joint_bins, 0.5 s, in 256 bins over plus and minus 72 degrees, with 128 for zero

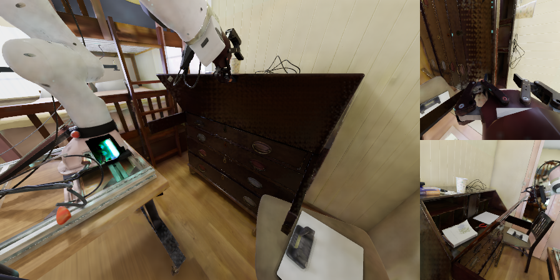R joints -40 -14 -15 -144 90 138 -31, 415 -374 291, 89 -4 -46, 46 -2 89, 74. Camera -36 -645 290, 64 59 -49, 67 -74 -2

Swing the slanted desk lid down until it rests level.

125 132 123 120 127 127 117 214
